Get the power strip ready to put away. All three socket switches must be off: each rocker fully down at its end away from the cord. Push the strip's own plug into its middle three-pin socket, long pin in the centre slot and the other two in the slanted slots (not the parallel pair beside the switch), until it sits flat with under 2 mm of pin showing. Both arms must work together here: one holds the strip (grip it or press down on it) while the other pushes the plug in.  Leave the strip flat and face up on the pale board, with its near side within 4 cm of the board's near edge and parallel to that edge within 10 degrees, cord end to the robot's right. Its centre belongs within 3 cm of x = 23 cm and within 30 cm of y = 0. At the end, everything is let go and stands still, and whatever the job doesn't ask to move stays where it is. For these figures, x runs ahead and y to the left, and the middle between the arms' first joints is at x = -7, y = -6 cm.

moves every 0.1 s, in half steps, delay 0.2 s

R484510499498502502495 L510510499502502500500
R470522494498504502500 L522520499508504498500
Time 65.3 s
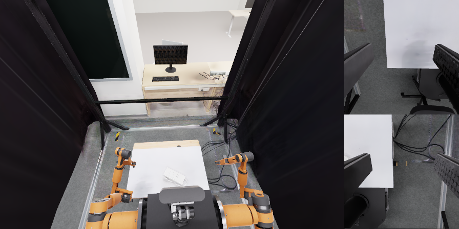C549 R599797364496596527600503505073e623780303 L403813362501600502600499505072e398779302

R438540491496508504488 L544544494512510499500
R415558487492512506491 L563562491516514499500
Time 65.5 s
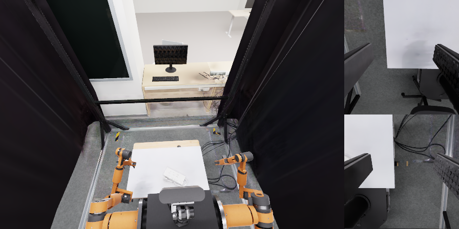C549 R597798364496596526600504504071e621780303 L404814362501600503600499504072e399779300

R401566486492512508485 L571570488518516497500
R399566486491512510491 L571572488520516497500
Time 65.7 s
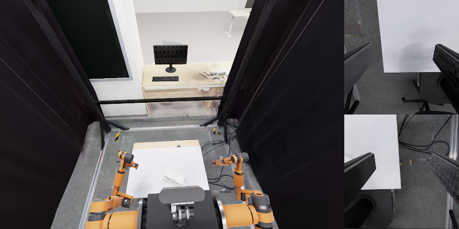C549 R590803363495597525600506499063e616783300 L409819361501600507600499500072e400782294

R397566484491512510484 L571572488520516499500e529528407
R397566486492512508490 L571570488518516499500e529522411
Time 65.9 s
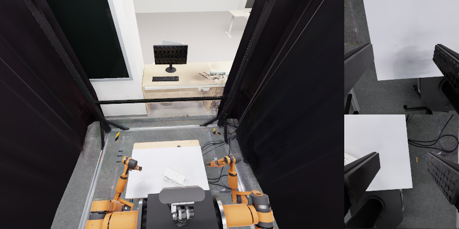C549 R576812362492597522599510491051e606786296 L419829360503599516600498492072e403787282

R397566486492514508485 L561558489514512497500
R399566484493514510492 L549548491512510499500
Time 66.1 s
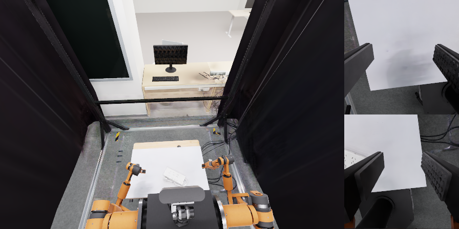C549 R568817361490598520598512487044e600787293 L425834359504598521599498488072e405789275

R399566484493512510485 L532530496510506499500
R399566484492512508490 L520518499506504498500
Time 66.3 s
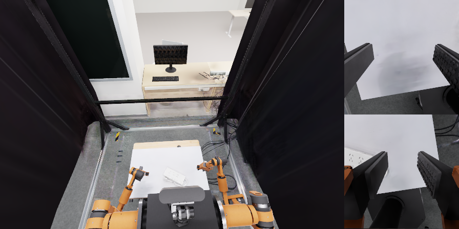C549 R557824360488598518597515480035e593788289 L430840358506596526599498484072e406790268

R397566486492512508485 L508506502
R397566486491512510491 L504498502
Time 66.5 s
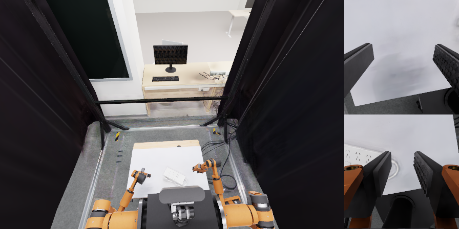C549 R544833359485598516594519472022e584788284 L434844357507596528598498482072e407791264

R399566486493512510488 L502496504
R399568486494512508494e464494494 L500498504
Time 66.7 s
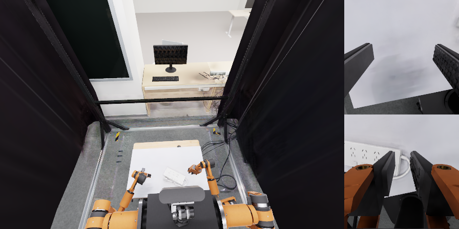C549 R535838358483598514592521468017e580788282 L434844357507596528598498481072e407791264

R405570487494510506490e472494504 L500498504
R412572491496506504495 L502496504
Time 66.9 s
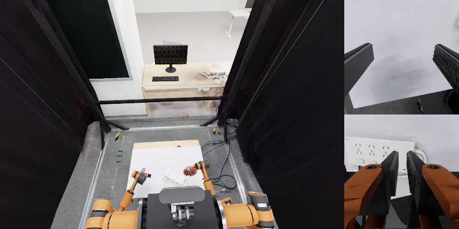C549 R525845357480597512590523462008e574787281 L434844357507596528598498481072e407791264

R428566494
R444556495
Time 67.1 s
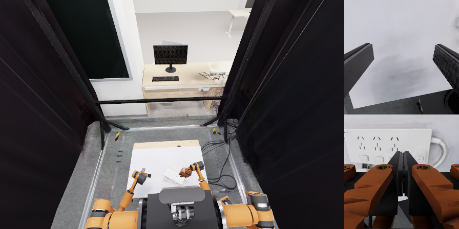C549 R514853355479597511587524458000e571786281 L434844357507596529598498481072e407791264

R466538498e503500518
R480524497e515502521
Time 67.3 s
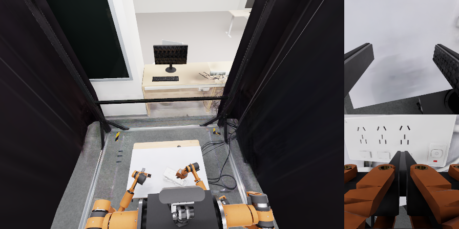C549 R506861355478597511587524457000e567785282 L434844357507596529598498481072e407791264

R496512502
R502504500
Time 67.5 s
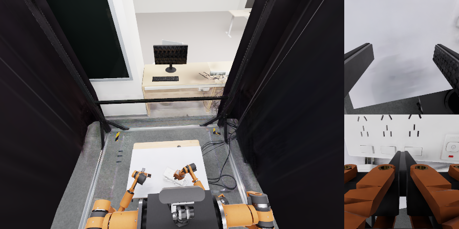C549 R502863354478597510587525457000e567784283 L434844357507596529598498481072e407791264

R504502498
R504504498
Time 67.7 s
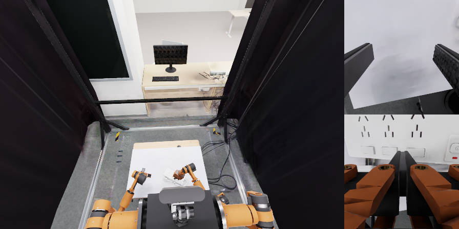C549 R502863354478597511587525457000e567784284 L434844357507596529598498481072e407791264

R504504500
hold
hold
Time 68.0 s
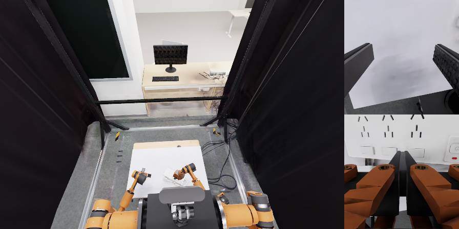C549 R502864354478597511587524457000e568784284 L434844357507596529598498481072e407791264

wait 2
R500510502
R500518506
R501524510500502502500
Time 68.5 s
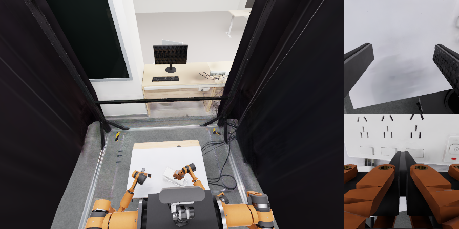C549 R502865355478597510587524457000e568784285 L434844357507596529598498481072e407791264

R501528510e517502517
R502522504e517502517
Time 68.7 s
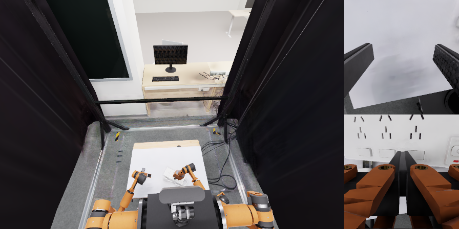C549 R502866355478597510587525457000e568784285 L434844357507596529598498481072e407791264

R502510502
R500504502
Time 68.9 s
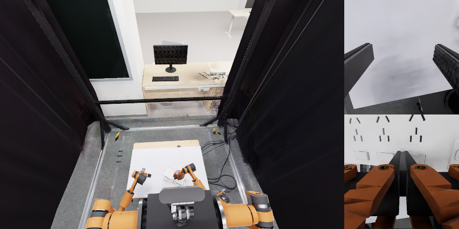C549 R502869356477597510587525457000e570785287 L434844357507596529598498481072e407791264

hold
hold
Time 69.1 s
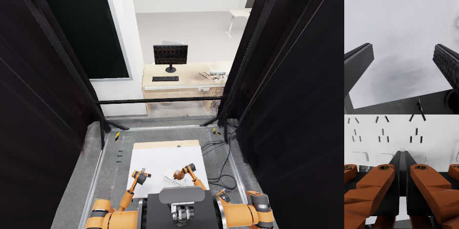C549 R502870356477597510587525457000e570785287 L434844357507596529598498481072e407791264

hold
hold
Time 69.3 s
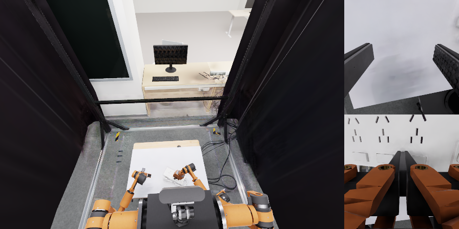C549 R502870356477597510587525457000e570785288 L434844357507596529598498481072e407791264

R500502500
R500504500
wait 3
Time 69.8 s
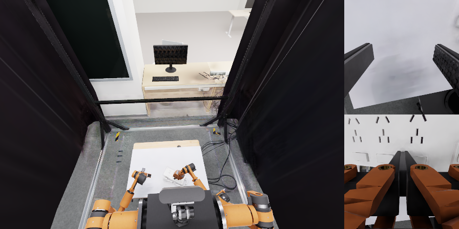C549 R502870357477597511587526457000e570785288 L434844357507596529598498481072e407791264

R500498500
R502496498
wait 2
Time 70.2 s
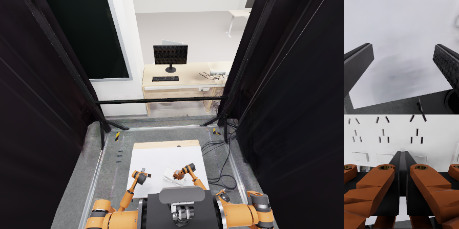C549 R502870357477597511587526457000e570785288 L434844357507596529598498481072e407791264

hold
hold
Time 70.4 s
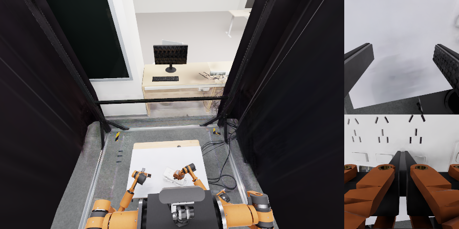C549 R502870356477597511587526457000e570785287 L434844357507596529598498481072e407791264

R500492500
R500482500
R512468497506490496500 L516506497502502500500
R526458493512482493500 L533510492
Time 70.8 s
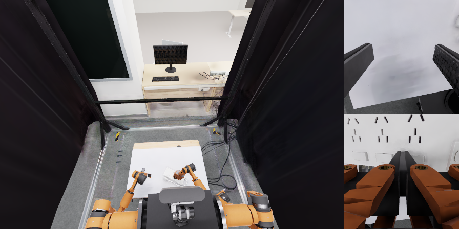C549 R502868356477597511587525457000e571785287 L434844357507596529598498481072e407791264

R541460488517474491500e555518485 L569518480506506498500
R549460485521468489500e567520484 L598524471510508499500
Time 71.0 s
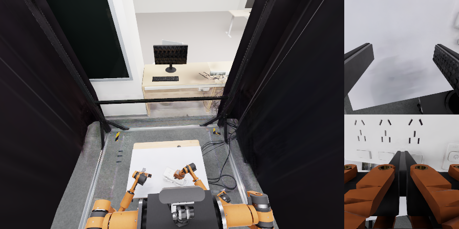C549 R504865356478597513589525462000e572786286 L436844357507595530598499480072e408791263

R557462485523464487500 L610528464508508498500
R559464483525462485500 L612528468508508498500
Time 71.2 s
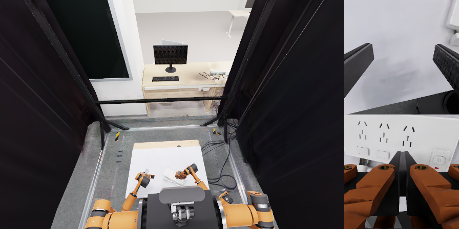C549 R510859355480596519594524477000e580788284 L448847354509594533597499477072e413791258

R559464483525462485500 L604530474508508498500
R559464483525464487500 L596532475508508498500e517498483
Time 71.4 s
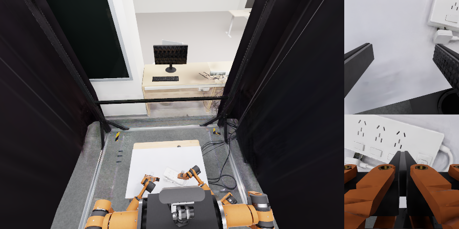C549 R514856353482595524597521489000e585789282 L457849352510593535597499475072e417791254

R559466483525464487500 L577538486506506500500e504500500
R557466483523464485500 L558542497506504500500
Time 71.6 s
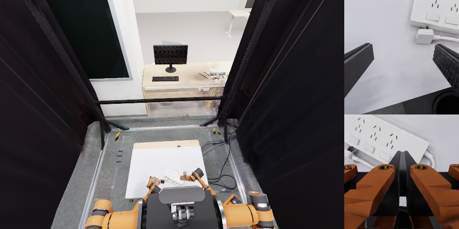C549 R520851352483594530599516505000e593790279 L468852349512592538596499472072e421791251

R549470487519470487500 L534538508
R541476490517474491500 L517534513e492502528
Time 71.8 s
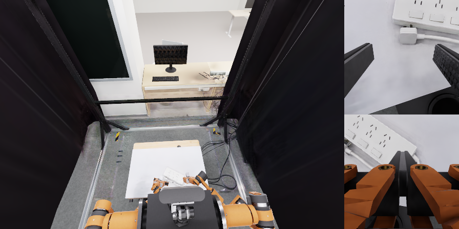C549 R526848350483591537598510520000e602791277 L475857348512591540595500470072e422791251

R526484493510482495500 L507526510e484502529
R516492495506490496500 L501516510
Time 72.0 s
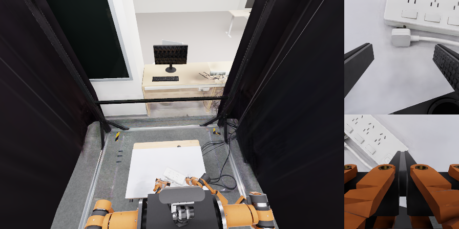C549 R531844349483589541595504531000e609790276 L478861348513590541595500470072e422791252

R508496498 L502506504
hold
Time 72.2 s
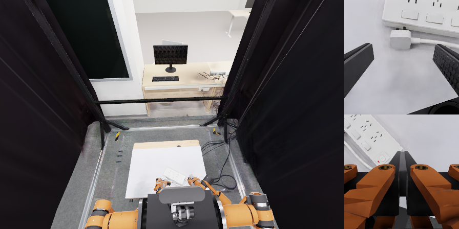C549 R534843348482588543593501536000e614790276 L479863350513590541595500470072e421791255

hold
hold
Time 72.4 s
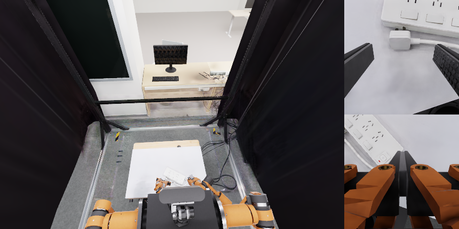C549 R534842348482588544593501537000e614790275 L479864350513590541595500470072e421791255

hold
L500504504
L500508506500502500500
L499514510500504500485
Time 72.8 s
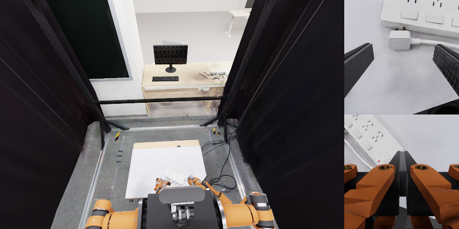C549 R534842348482588544593501537000e614790275 L479864350513590541595500470072e421791255

L499518516502504500485
L499520518502504500484e481500525
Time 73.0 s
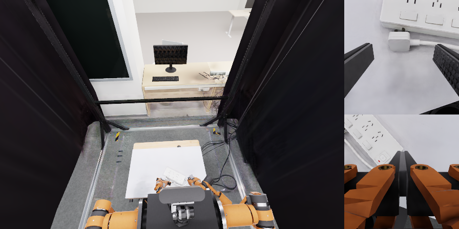C549 R534842348482588544593501537000e614790275 L479865351513590541595500469070e421791256

L499520514e481500525
L499516512
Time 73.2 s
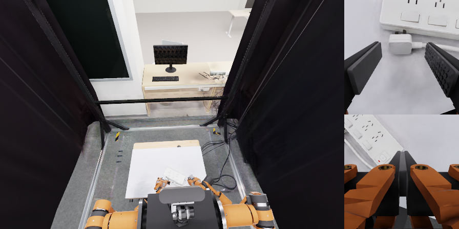C549 R534842348482588544593501537000e614790275 L479868353514590541595500467054e419792259

L502512508
L502508504
